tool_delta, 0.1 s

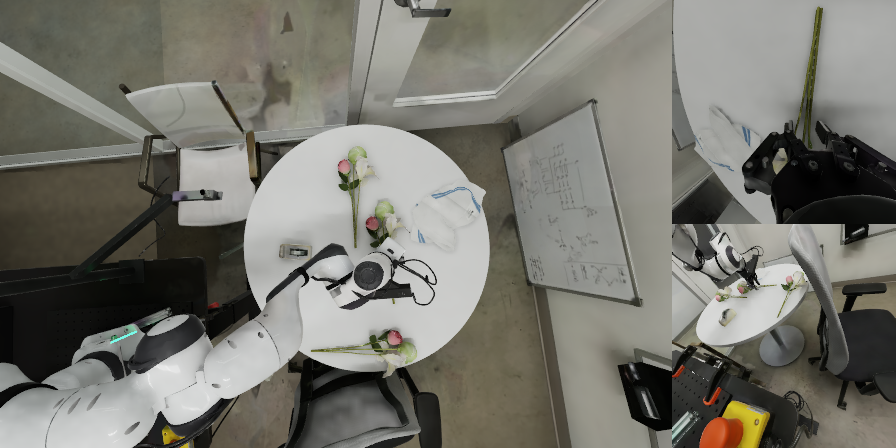R 182 941 -62, 32 95 5, -94 32 -14, 46. Camera 961, 0 100 7, 100 0 0

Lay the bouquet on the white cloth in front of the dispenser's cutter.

R500500500500500500496
